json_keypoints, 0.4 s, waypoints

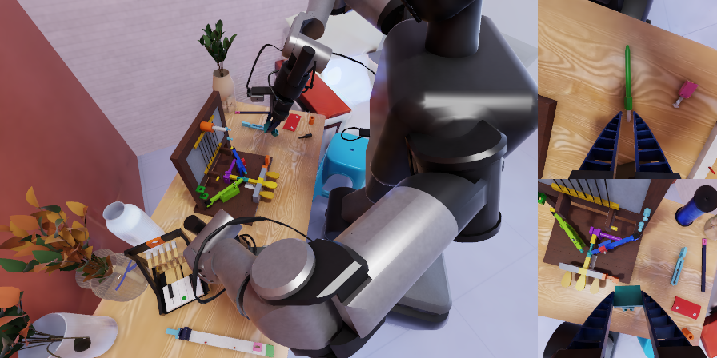R 362 -150 231, 37 4 -93, 26 -96 7, 41. L 320 308 62, -21 -8 -97, -33 94 -1, 17. Camera 220 458 796, 13 -55 -83, -97 -22 -1
{"right": {"points": [317.3, -154.0, 342.0, 353.9, -120.1, 228.6, 369.9, -179.3, 232.7]}, "left": {"points": [345.4, 317.2, 178.6, 313.6, 325.2, 61.7, 325.9, 290.0, 61.9]}}

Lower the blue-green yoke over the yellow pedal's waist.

{"right": {"points": [320.6, -127.7, 350.9, 372.2, -110.7, 243.5, 376.6, -130.2, 244.4]}, "left": {"points": [345.2, 316.9, 178.6, 313.4, 325.0, 61.6, 325.8, 289.6, 61.8]}}
